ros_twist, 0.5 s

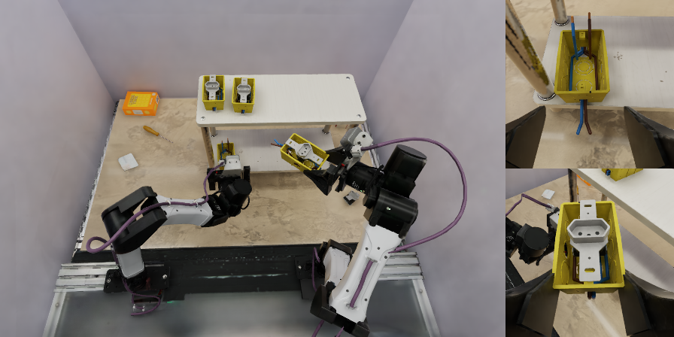R 175 -219 405, 67 72 -17, 74 -67 7, 60. L 323 3 115, 97 4 -23, 4 -100 -1, 86. Camera -166 -26 983, 50 -6 -87, -7 -100 3

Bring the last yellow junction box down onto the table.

right_twist: {linear: {x: 0.061, y: -0.032, z: 0.096}, angular: {x: 0.00, y: -0.02, z: -0.21}}
right_gripper: {position: 0.020}
left_twist: {linear: {x: 0.000, y: 0.000, z: 0.000}, angular: {x: 0.00, y: 0.00, z: 0.00}}
left_gripper: {position: 0.086}
